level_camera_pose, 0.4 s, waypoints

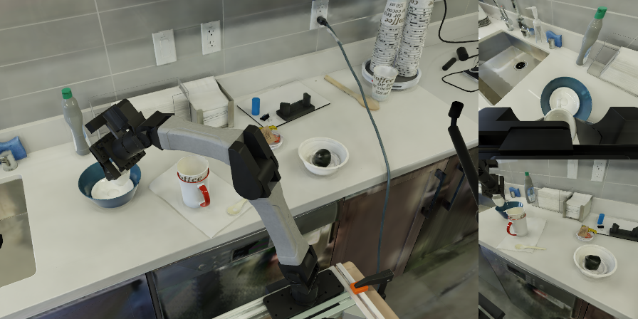R -326 777 857, -66 66 37, 50 1 87, 59. Camera 921, 0 65 76, 100 1 0
R419694464434566537550501587059

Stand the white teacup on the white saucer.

R414698471437569535550501587053
